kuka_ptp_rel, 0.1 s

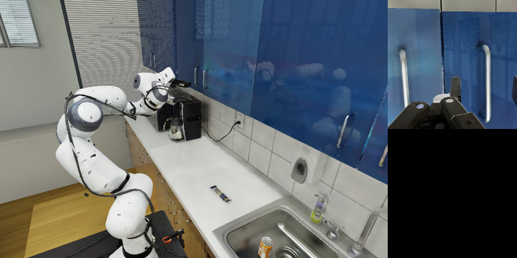R joints -31 -40 68 -120 -6 178 43, 458 519 649, 91 37 -20, -37 93 1, 47. Camera -70 -620 941, 41 81 -42, 89 -45 0

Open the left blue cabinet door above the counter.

PTP_REL {A1 -1.06, A2 -0.59, A3 0.69, A4 0.56, A5 0.05, A6 0.43, A7 0.47}
GRIP(46.2)
